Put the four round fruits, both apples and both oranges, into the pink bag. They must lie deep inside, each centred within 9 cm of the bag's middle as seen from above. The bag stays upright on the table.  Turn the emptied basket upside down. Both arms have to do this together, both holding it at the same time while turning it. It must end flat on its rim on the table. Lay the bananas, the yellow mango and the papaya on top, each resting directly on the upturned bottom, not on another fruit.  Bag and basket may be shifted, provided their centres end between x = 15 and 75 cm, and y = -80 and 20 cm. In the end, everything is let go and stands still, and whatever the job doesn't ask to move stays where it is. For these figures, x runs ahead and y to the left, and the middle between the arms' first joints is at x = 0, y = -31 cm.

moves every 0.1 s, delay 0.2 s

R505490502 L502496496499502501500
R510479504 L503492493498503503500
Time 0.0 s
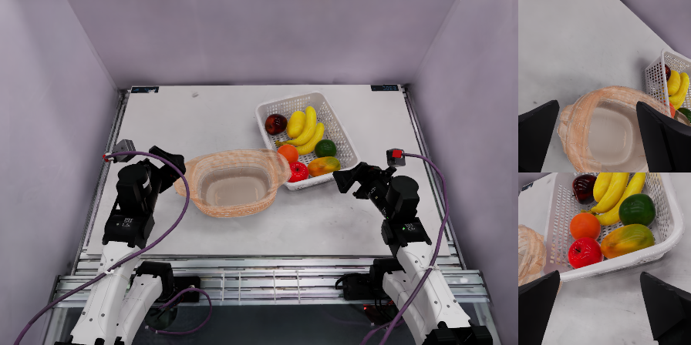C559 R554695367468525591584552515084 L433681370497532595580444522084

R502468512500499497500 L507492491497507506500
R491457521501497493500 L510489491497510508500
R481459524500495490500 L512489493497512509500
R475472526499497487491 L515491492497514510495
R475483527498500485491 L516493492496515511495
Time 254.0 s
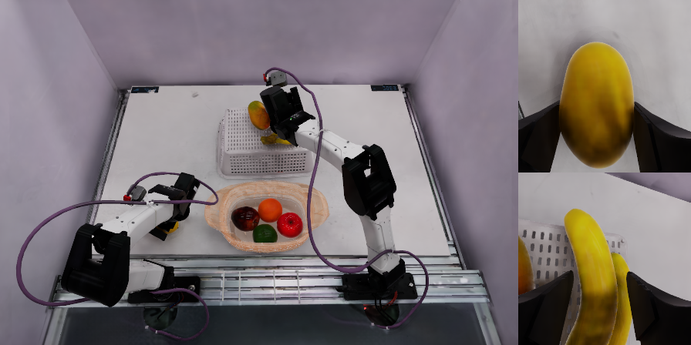C559 R518699430517545588594466499056 L414729348433571523533500594069

L499481498
L499487498
L500489500
L501490502
L501490503
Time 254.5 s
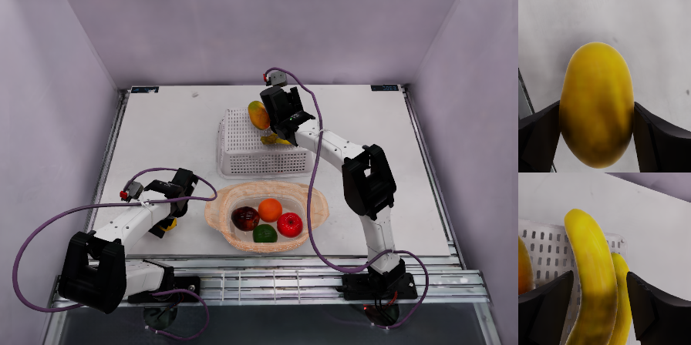C559 R518699430517545588594466499056 L414724347433571522533501594069

L501490504
L501491504
L500494503
L499497501
hold
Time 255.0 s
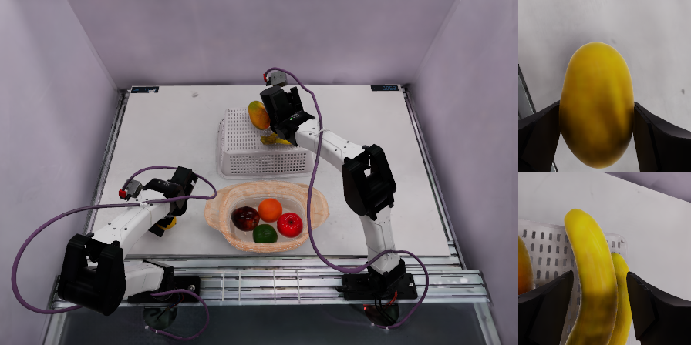C559 R518699430517545588594466499056 L414722348434571523533500594069

hold
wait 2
R495489503 L500489503
R490477505 L500478506
R491457501499499501500 L508462513501503500490
R495446493 L514454516500506501490
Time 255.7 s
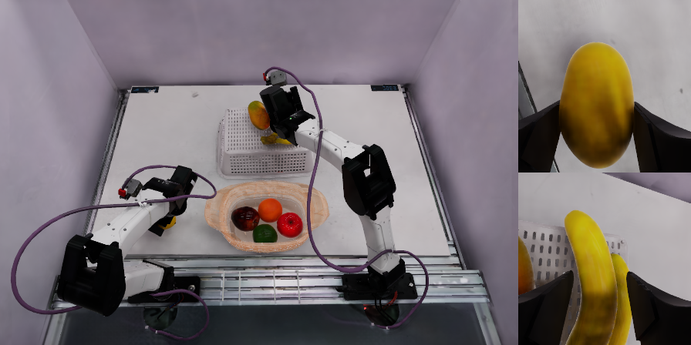C559 R517697430517545588594466499056 L415720348434571524533500594069

R515450475493496501500 L524454523499511501490
R532459461490493503500 L531460527497514503490
R543481454488491503500 L531474526495513503490
R546484455490491505500 L528484524495512503490
R543487462493491507500 L524489522496510503490
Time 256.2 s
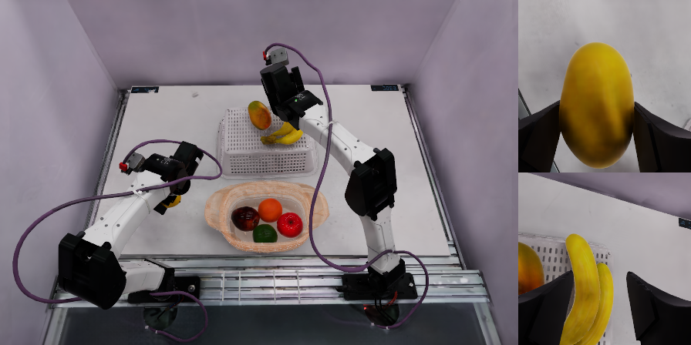C559 R519679428513547588595469503056 L424701359438570535543493590069

R527496472495491506500 L518493516497508503490
R523506472494490505500 L520493520498508502490
R522509472494489505500 L522493523498508502490
R528509469495489506500 L526492529499509502490
R523500475498491507500 L522495524499508502490
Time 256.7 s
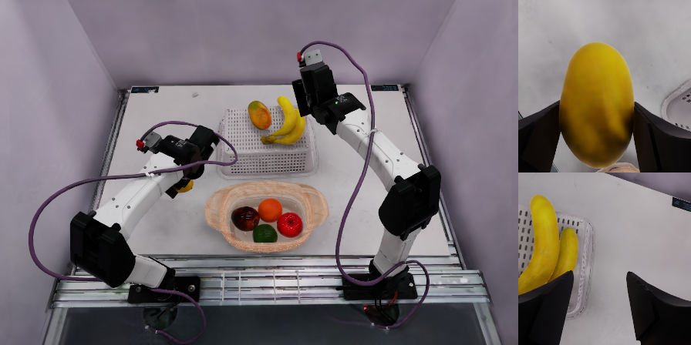C559 R536676415506554584596475510056 L433695368441570541554496584069

R523496476499491507500 L522496524499509502490
R522497477500490508500 L523495526500509501490
R525505473498488508500 L529492533501510501490
R520505476498489507500 L526495528501509500490
R521502477499490507500 L526496529501509500490
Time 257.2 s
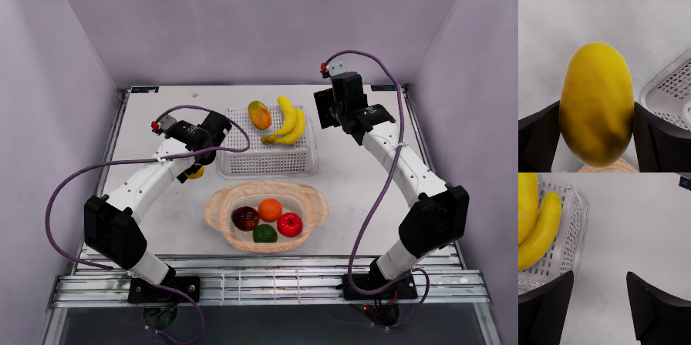C559 R548678406498560580597481517056 L442691377445569547563497578069

R520503476498489507500 L526495529501509500490
R522509471497487507500 L531493534501510500490
R518507474497488506500 L528496529501509500490
R519509472496488506500 L529498529501510500490
R519511470495487506500 L529497529500510499490
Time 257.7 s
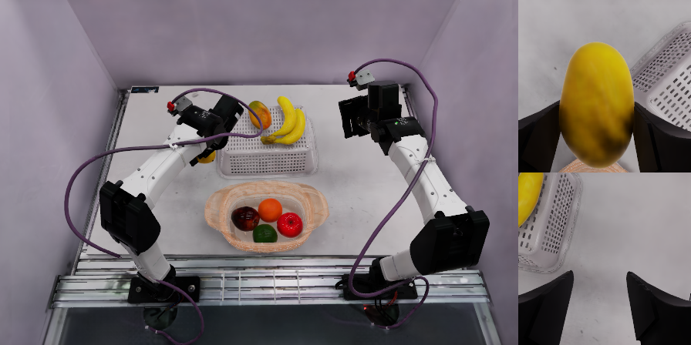C559 R562680398490562578597488522056 L451686387450568553571496571069

R522515466494486507500 L533494534501511499490
R517513469495488506500 L530496530501509498490
R513512470496488506500 L531499528500510498490
R507511471496487506500 L532499528499511498490
R508512472496487507500 L533498529499511498490
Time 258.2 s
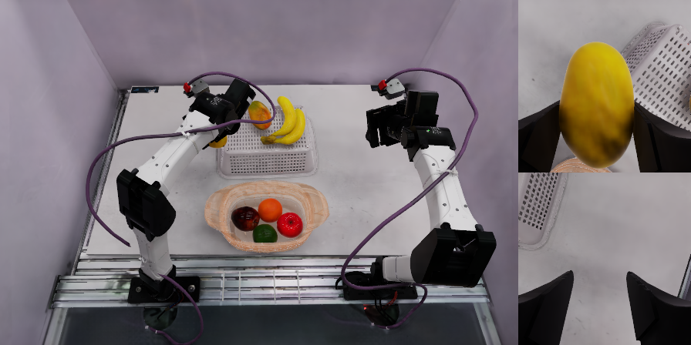C559 R576681390484564575596493527056 L460682397455566560578496563069

R507511474496489506500 L531500526499511498490
R498509479497490506500 L522506515497508499490
R490508484497491505500 L519506511497507499490
R485506488498492505500 L518505510497506498490
R487505489499494504500 L519505512498506498490
